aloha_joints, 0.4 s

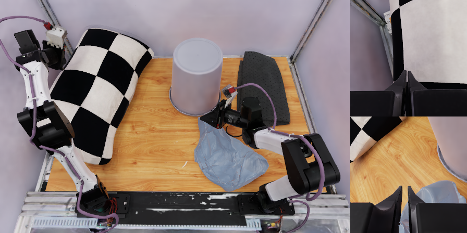R joints 17 85 30 39 -43 20, 310 -82 134, 47 86 -21, 69 -51 -52, 6. L joints 26 116 113 -37 27 36, 520 486 239, 81 -11 -57, -28 -94 -21, 0. Camera -168 5 962, 50 3 -87, 1 -100 -3
[0.446, 2.025, 1.979, -0.640, 0.466, 0.622, 0.00, 0.291, 1.488, 0.530, 0.673, -0.754, 0.350, 0.07]

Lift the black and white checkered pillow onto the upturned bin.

[0.520, 2.108, 2.024, -0.532, 0.463, 0.857, 0.00, 0.659, 1.575, 0.506, 0.878, -0.115, -0.022, 0.00]
